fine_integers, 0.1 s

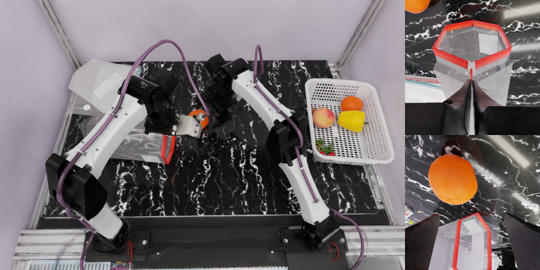R 412 17 104, 11 19 -98, -79 -58 -20, 87. L 291 167 200, 14 -19 -97, -96 21 -18, 2. Camera -166 45 941, 51 -1 -86, -1 -100 0
41201,1703,10362,-26144,13069,-204,8747,29087,16674,20001,19375,-24365,3738,203

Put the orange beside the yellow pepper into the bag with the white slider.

42244,4171,10250,-25989,12817,-2677,8754,29081,16677,20008,19391,-24366,3746,0
